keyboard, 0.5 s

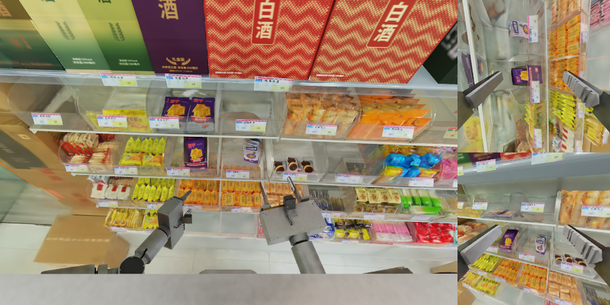R 137 555 293, -22 4 97, 98 0 22, 78. L -143 754 322, 35 46 82, -5 88 -47, 78. Base. Camera 938, 0 81 59, 100 0 0

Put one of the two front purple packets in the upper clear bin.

L> x1 B 24 3 0.4
